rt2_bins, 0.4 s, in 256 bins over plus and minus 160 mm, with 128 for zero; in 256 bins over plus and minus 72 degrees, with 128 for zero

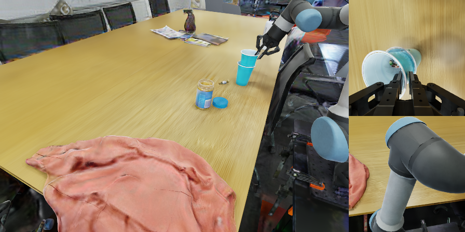R 512 -395 177, 38 3 -92, -92 -9 -39, 11. Camera 253 687 536, 46 -66 -60, -80 -60 4

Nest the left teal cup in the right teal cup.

0 128 128 118 128 128 128 222
